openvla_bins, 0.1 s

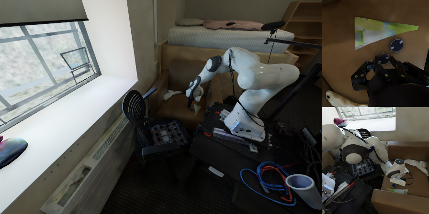R 349 -5 1404, 0 76 65, -47 57 -67, 52. Camera 618, 0 -76 -65

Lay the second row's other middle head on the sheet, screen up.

128 125 125 128 128 128 176
